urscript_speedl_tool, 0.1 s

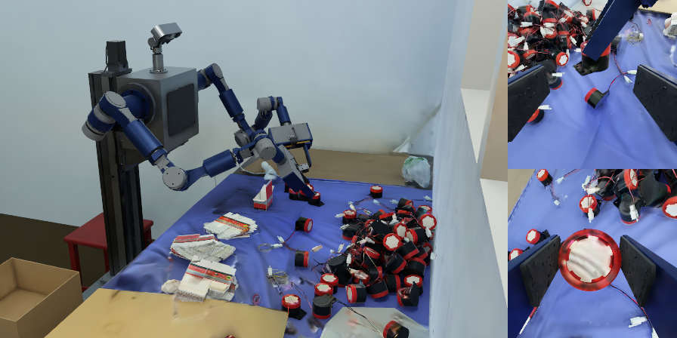R 188 679 1668, 56 72 41, 20 36 -91, 51. L 166 630 1776, 21 58 -79, -98 8 -20, 75. Camera 868, 0 34 94, 100 0 0

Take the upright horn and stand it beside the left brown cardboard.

speedl(in_tool([0.012, -0.088, 0.029, 0.15, -0.01, 0.10]), a=5) # right
rq_move(121) # right
speedl(in_tool([-0.008, -0.006, 0.043, -0.01, -0.03, -0.03]), a=5) # left
rq_move(37) # left
